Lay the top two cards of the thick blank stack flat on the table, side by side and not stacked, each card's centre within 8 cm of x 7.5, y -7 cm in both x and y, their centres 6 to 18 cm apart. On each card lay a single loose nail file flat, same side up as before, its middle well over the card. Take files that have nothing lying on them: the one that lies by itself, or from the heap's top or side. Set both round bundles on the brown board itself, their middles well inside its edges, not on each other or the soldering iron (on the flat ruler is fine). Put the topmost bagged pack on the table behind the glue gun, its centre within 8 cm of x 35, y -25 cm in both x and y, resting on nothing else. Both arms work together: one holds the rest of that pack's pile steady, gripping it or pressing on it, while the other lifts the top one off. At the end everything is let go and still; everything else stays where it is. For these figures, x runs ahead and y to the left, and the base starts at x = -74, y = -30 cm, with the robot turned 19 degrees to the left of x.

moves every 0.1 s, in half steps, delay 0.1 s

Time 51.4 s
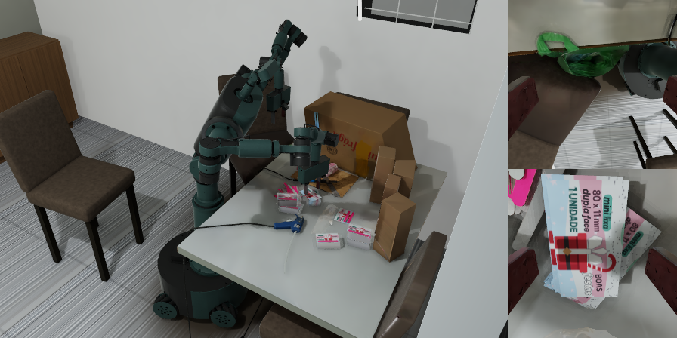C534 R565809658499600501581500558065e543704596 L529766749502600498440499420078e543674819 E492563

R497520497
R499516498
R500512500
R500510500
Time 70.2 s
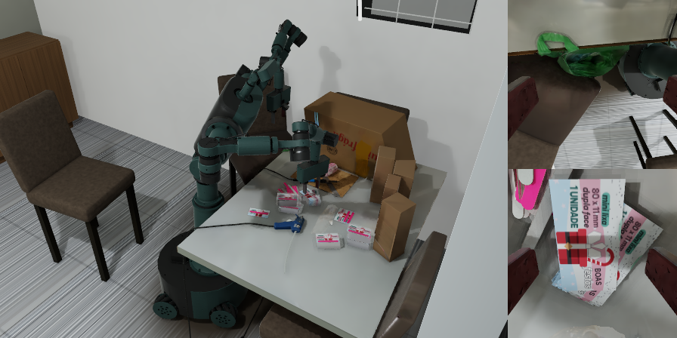C534 R564808658499600501583500556064e541699597 L529766749502600498440499420078e543674819 E492563

hold
hold
hold
R498510499498502499500
R495520497
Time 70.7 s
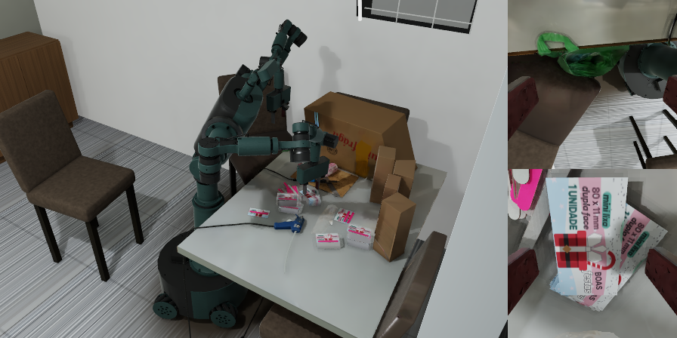C534 R564809658500600501584500555064e541700598 L529766749502600498440499420078e543674819 E492563

R496520499
R498518499
R498514501
R500510500
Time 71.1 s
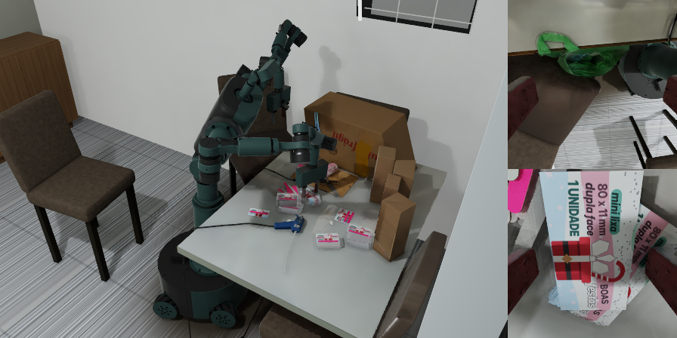C534 R563813658500600500584500555064e542702599 L529766749502600498440499420078e543674819 E492563

R500504500
hold
hold
hold
R500500500500500500482
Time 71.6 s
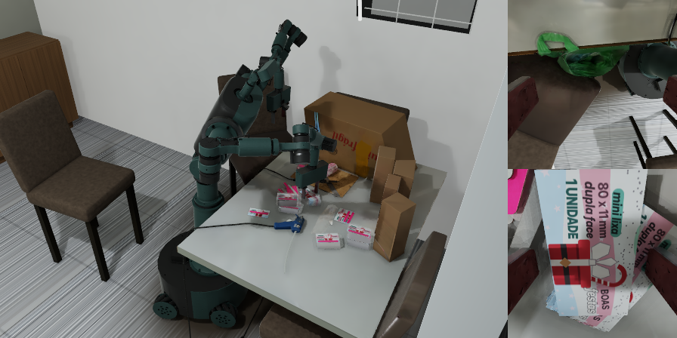C534 R563813658500600500584500555064e542702599 L529766749502600498440499420078e543674819 E492563

R500500500500498500482
R500500500500498500493
hold
hold
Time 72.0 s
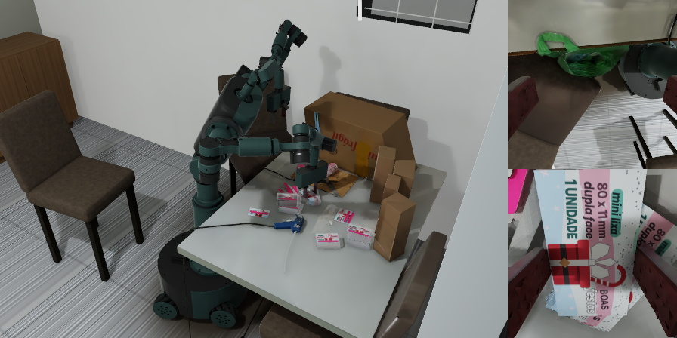C534 R563813658500600500583500555049e542702599 L529766749502600498440499420078e543674819 E492563

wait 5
R500486500
R500472500
R500466500
R500464500
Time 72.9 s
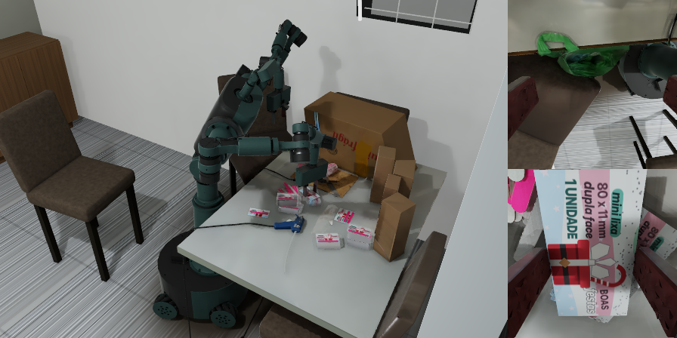C534 R563809658500600500583500556049e541700599 L529766749502600498440499420078e543674819 E492563

R500480500
R500494500
hold
hold
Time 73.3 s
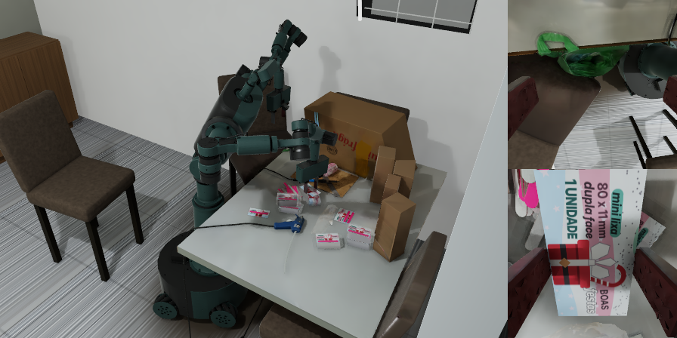C534 R563806657500600500583500556049e540697599 L529766749502600498440499420078e543674819 E492563

hold
R484496515
R469490528500496500500
R450478530500486500500
R441466526500482500500
R430456517500476500500
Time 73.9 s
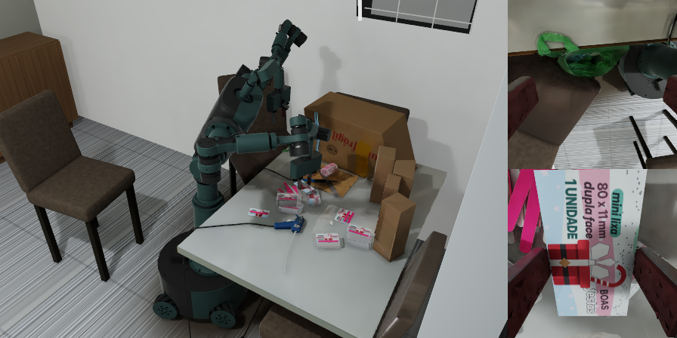C534 R553802663499600500578500562049e538693601 L530766749502600498440499420078e543674819 E492563

R422450511500472500500
R418450504500468500500
R413452497500466500500
R411460487500464500500
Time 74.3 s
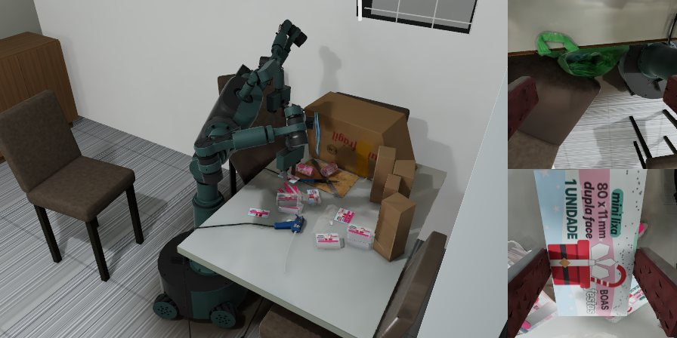C534 R534791664499600500561501579049e534683601 L529766749502600498440499420078e543674819 E492563

R411468481500462500500
R415494474500464500500
R419518466500464500500e483476505
R441540465500472500500e489490514
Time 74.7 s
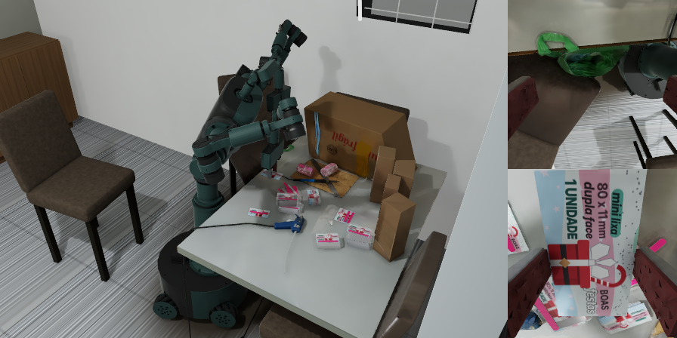C534 R515789659499600501536500593049e531677600 L529766749502600498440499420078e543674819 E492563

R459558467500480500500
R474562470500486500500
R484560476500492500500
R492556480
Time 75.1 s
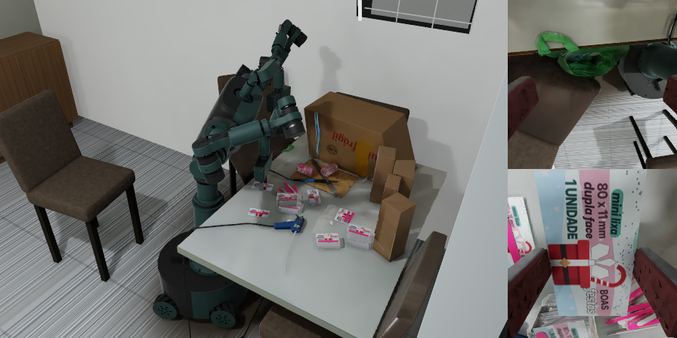C534 R509802653500600501526499597049e530678604 L529766749502600498440499420078e543674819 E492563

R495552483
R498546488
R497540490500498500500
R498532494
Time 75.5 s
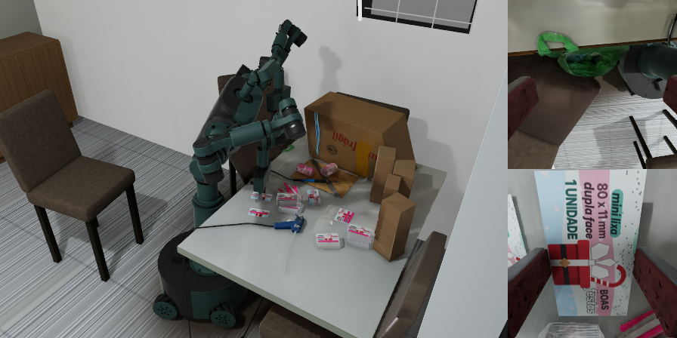C534 R508812650499600501525500597049e532683609 L529766749502600498440499420078e543674819 E492563

R501528496
R499520498
R498514501
R500508500
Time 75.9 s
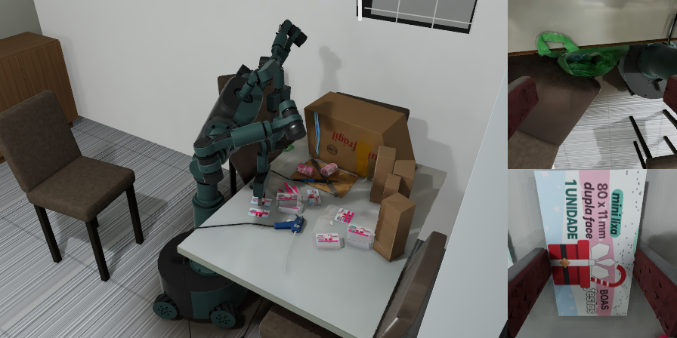C534 R508817649499600501525500597049e532685611 L529766749502600498440499420078e543674819 E492563

Re505506494
hold
hold
hold
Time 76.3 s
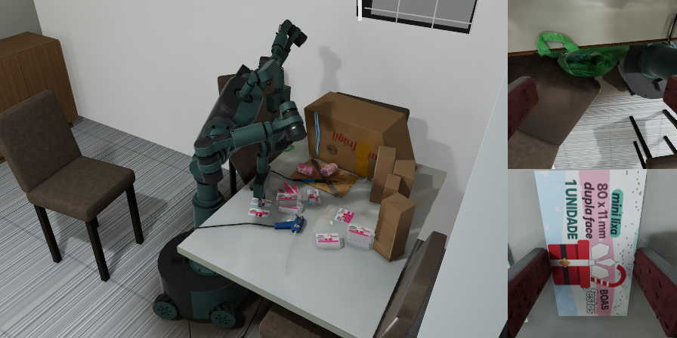C534 R508817649499600500524500597049e532686612 L529766749502600498440499420078e543674819 E492563

hold
R500498500500500500511
R500498500500500500511
R500490506
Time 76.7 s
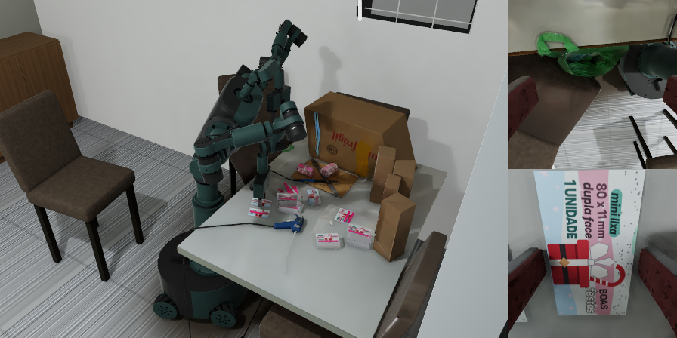C534 R508817649499600500524500597057e532686611 L529766749502600498440499420078e543674819 E492563

R498480513
R506476534500514500500
R515478550500526500500
R529476548500540500500
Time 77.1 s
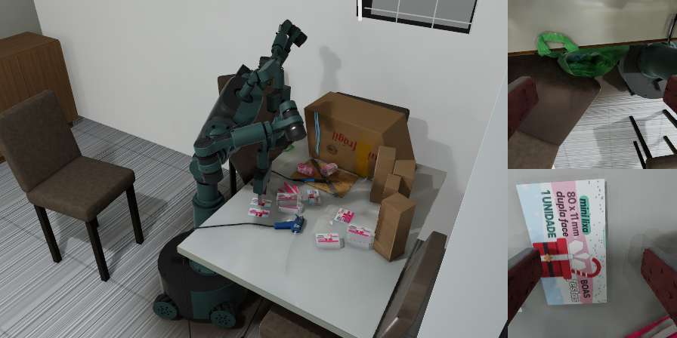C534 R510813655500600500534500594059e532685611 L530766749502600498440499420078e543674819 E492563

R541472540500552500500
R547476530500556500500
R548478521500556500500
R550480514500554500500
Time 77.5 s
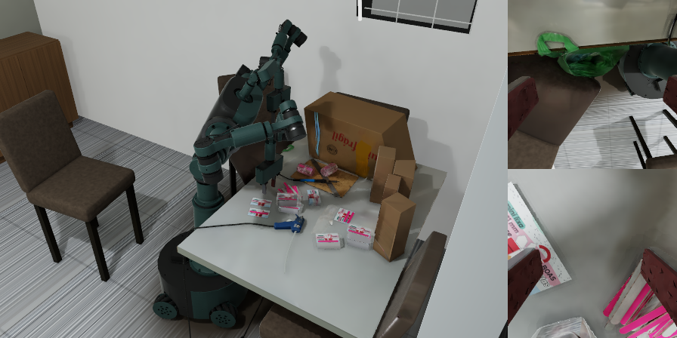C534 R519808662499600500570501572059e532685611 L530766749502600498440499420078e543674819 E492563

R551482510500554500500
R553484503500554500500
R555486496500554500500
R552490484500550500500
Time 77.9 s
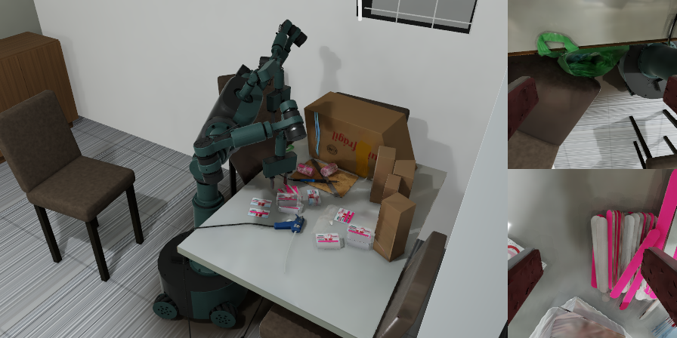C534 R531804664499600501593501537059e533684608 L530766749502600498440499420078e543674819 E492563

R549494477500546500500
R537502470500532500500
R525506465500518500500
R514516477500508500500
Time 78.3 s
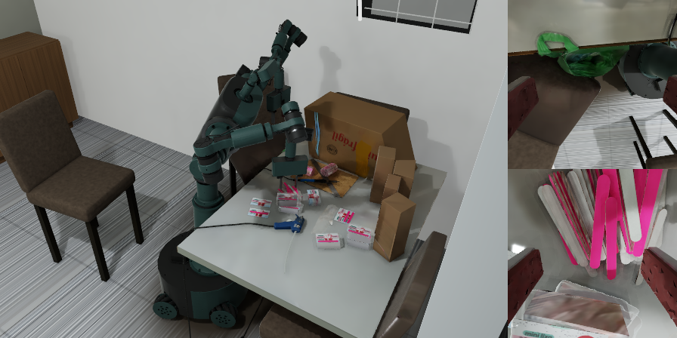C534 R539804658499600501599501513059e533683604 L530766749502600498440499420078e543674819 E492563

R505522488
R501512496
hold
hold
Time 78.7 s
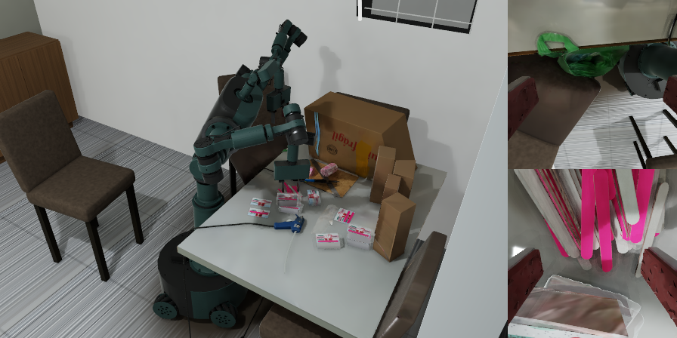C534 R541807656499600501599500511059e534684602 L530766749502600498440499420078e544674819 E492563

hold
R500500500500502500460
R500500500500502500460
R498510494500502500473
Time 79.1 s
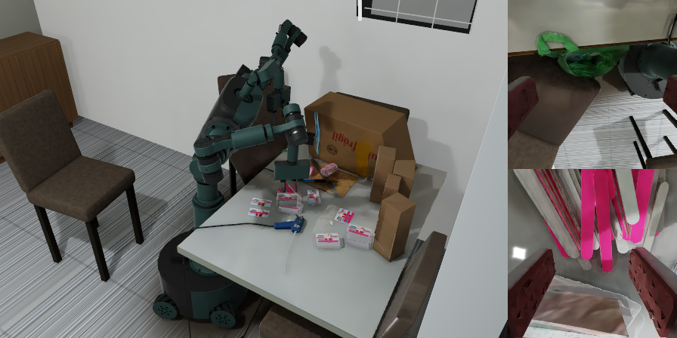C534 R541807656499600501599500510035e534684602 L530766749502600498440499420078e544674819 E492563

R495522491500506500491
R495524491500508500500
R495524491
R498520494
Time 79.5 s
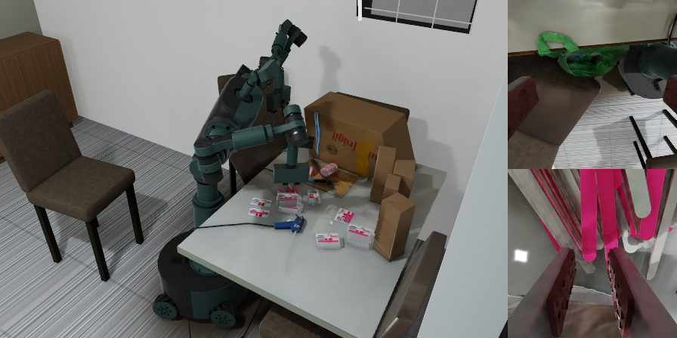C534 R540812654500600501600500506018e535686603 L530766749502600498440499420078e544674819 E492563

R499518498
R498514499
R500510500
R500504500
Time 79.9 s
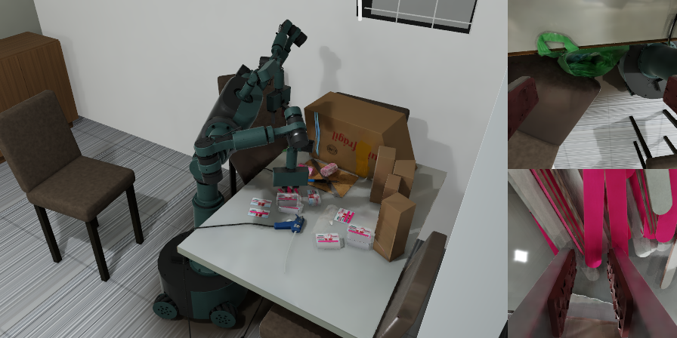C534 R540814654499600501600501506018e536688603 L530766749502600498440499420078e544674819 E492563

hold
hold
hold
R500502500
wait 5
R500502500500502500491
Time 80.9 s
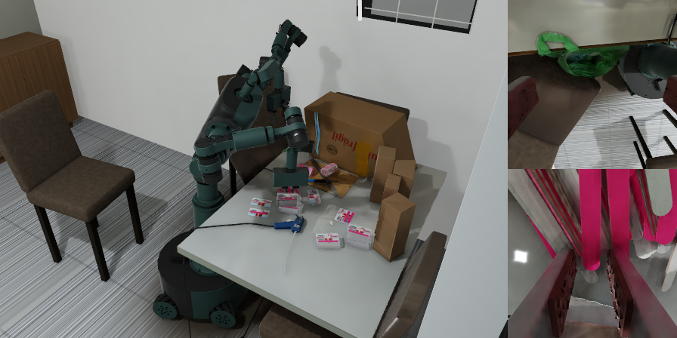C534 R540815654500600501600500506018e536688604 L530766749502600498440499420078e544674819 E492563

R500502500500502500491
R499500498500500500494
hold
hold
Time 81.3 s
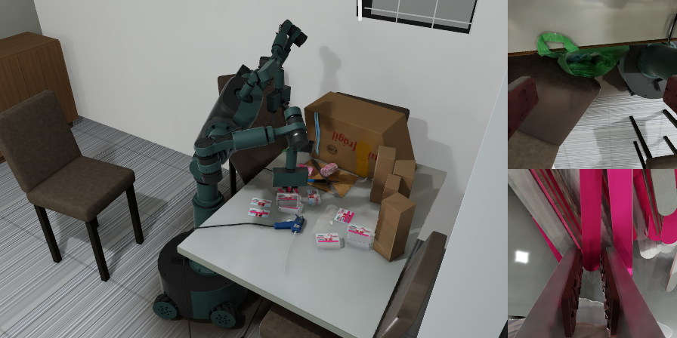C534 R539815654499600501600501506010e536688604 L530766749502600498440499420078e544674819 E492563

hold
hold
R492488502
R483476505
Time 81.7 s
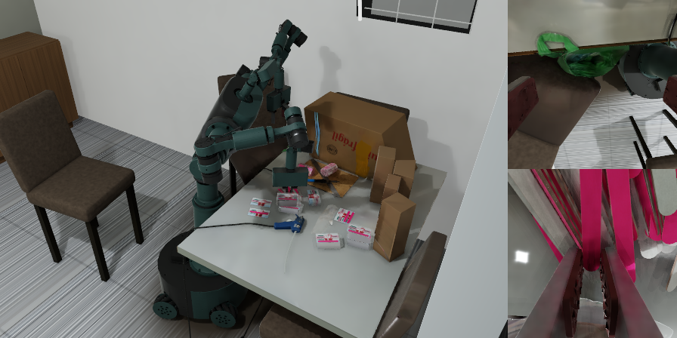C534 R538814653499600501600501506009e535687604 L530766749502600498440499420078e544674819 E492563

R483466507
R486460510
R494476506
R499494502
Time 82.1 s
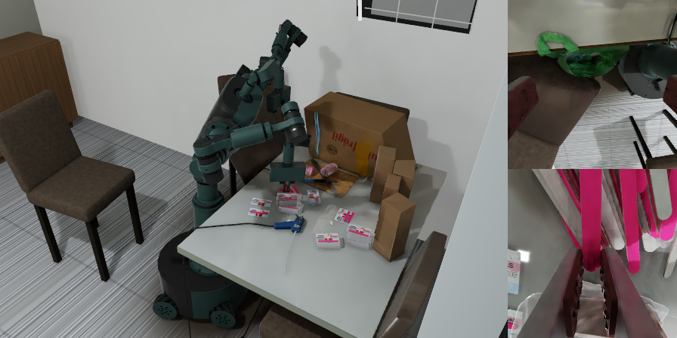C534 R536807656500600501600500506009e533683604 L530766749502600498440499420078e544674819 E492563

hold
hold
R483502513500490500500
R468502526500480500500
R460504520500462500500
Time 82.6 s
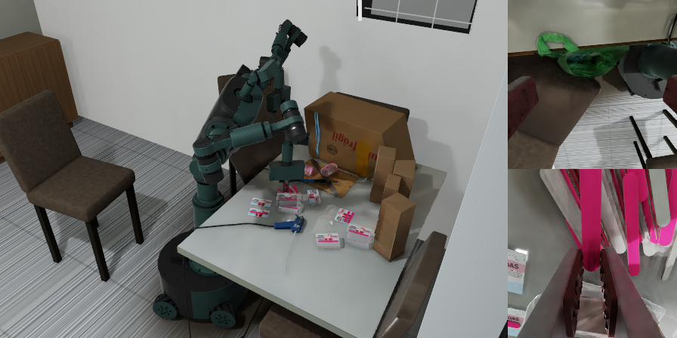C534 R533808657500600500599500512009e532683606 L530766749502600498440499420078e544674819 E492563

R457504511500446500500
R459504504500444500500
R464504498500444500500
R469506493500444500500
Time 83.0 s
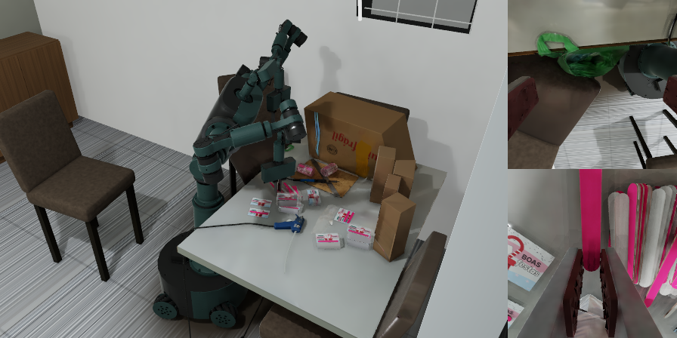C534 R525809658500600500585500553009e532683608 L530766749502600498440499420078e544674819 E492563

R470506490500444500500
R473506485500444500500
R475506480500446500500
R477508473500446500500
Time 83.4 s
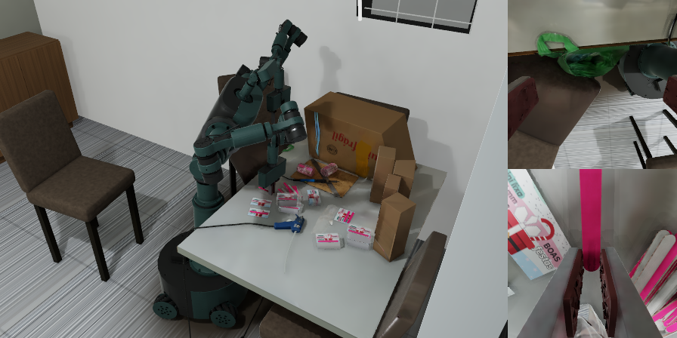C534 R518810655500600500554500584009e533685606 L530766749502600498440499420078e544674819 E492563

R482510468500446500500
R491510465500460500500e514512471
R500510465500476500500e514512469
R504516478500488500500
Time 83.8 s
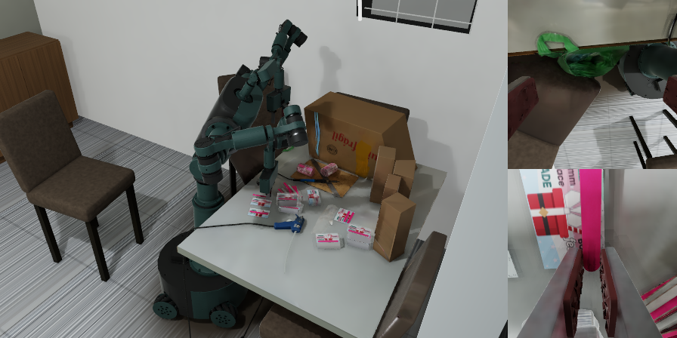C534 R516812649500600501527499596009e535686603 L530766749502600498440499420078e544674819 E492563

R503522489
R499518496
R498514501
R500506500
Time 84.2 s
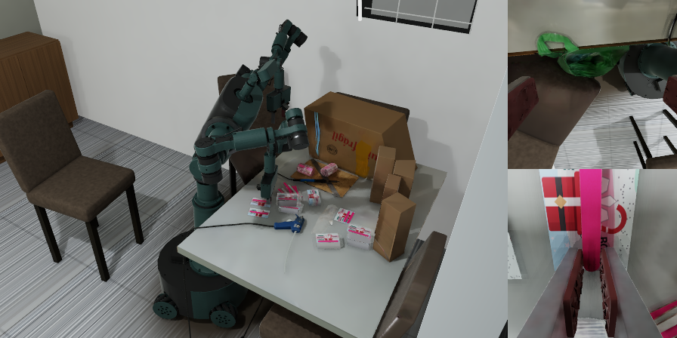C534 R516816647500600501524499597009e536689602 L530766749502600498440499420078e544674819 E492563

R500502500
hold
hold
R500498500501500502521
R500498500501500502521
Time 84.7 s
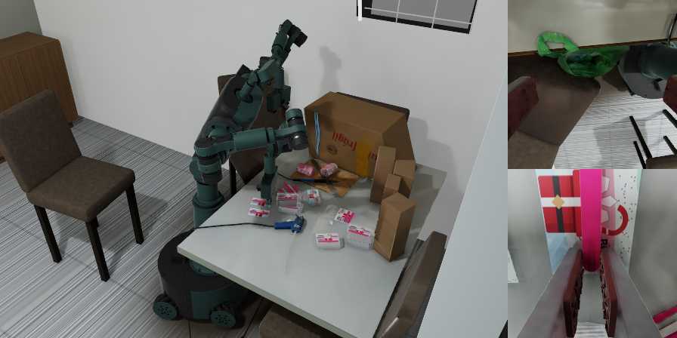C534 R516816647499600501524499597022e536689602 L530766749502600498440499420078e544674819 E492563

R500486500500500500508
R500472500
R500452500
R500438500
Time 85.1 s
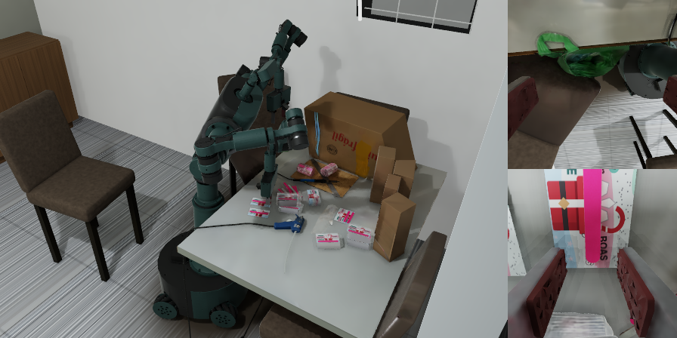C534 R516811647499600501524500597030e535685598 L530766749502600498440499420078e544674819 E492563

R501420496
R501406489
R503398474
R502392460
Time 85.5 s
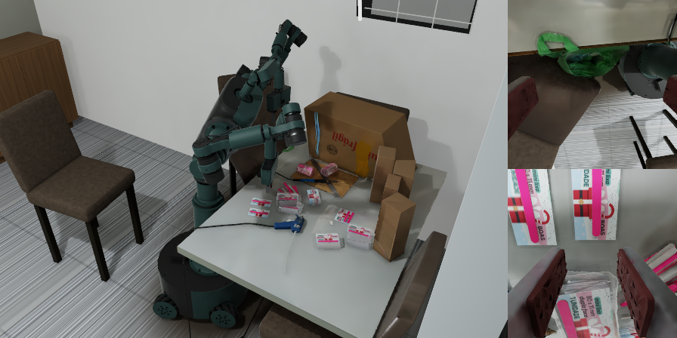C534 R516794645499600500523500597030e532677589 L530766749502600498440499420078e544674819 E492563

R501416435
R501442414
R499478408
R500506410
